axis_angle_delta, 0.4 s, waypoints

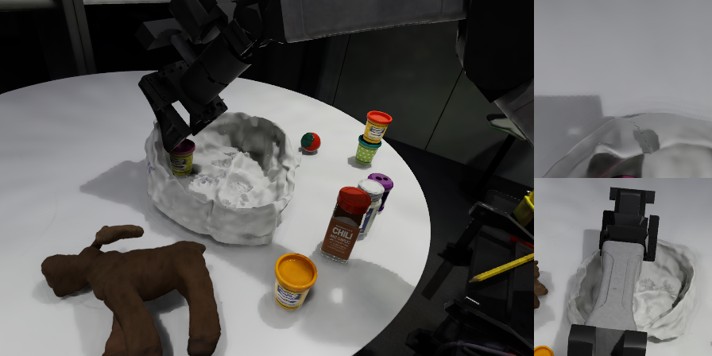R 602 159 76, 65 17 -74, 25 -97 0, 71. Camera 213 468 348, 45 -69 -57, -78 -62 13

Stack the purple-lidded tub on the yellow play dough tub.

position: 0.7 0.1 -2.4; rotation: 0.36 -0.93 0.04 0.6; gripper: 7.1
